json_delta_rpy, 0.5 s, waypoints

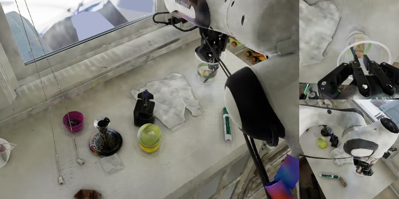R 606 -122 76, -23 -10 -97, 34 -94 1, 20. Camera -6 360 744, 62 -26 -74, -39 -92 0

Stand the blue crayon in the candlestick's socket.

{"arm": {"position": {"x": -4.3, "y": 0.8, "z": -0.2}, "rotation": {"roll": 0.4, "pitch": 0.1, "yaw": 0.1}}}
